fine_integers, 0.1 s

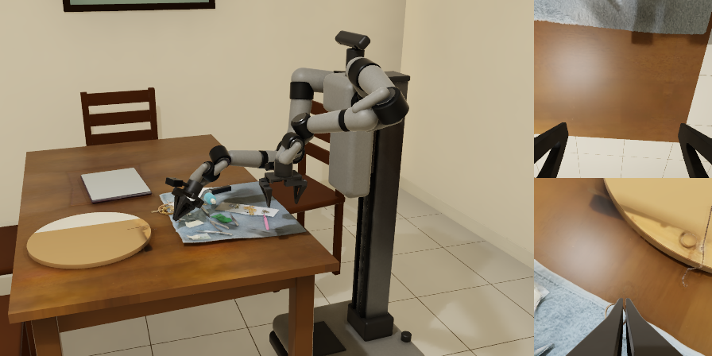R 606 -36 46, 62 32 -72, 47 -88 1, 2. L 313 181 144, 2 0 -100, -100 -1 -2, 89. Camera 916 1697 819, -32 -88 -34, -94 34 0
60636,-3623,4614,-26782,-6709,-10854,220,31263,18141,14430,-22163,22044,-243,8897

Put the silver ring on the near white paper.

60368,-3774,4869,-26802,-6862,-10803,0,31263,18140,14430,-22162,22044,-243,8895
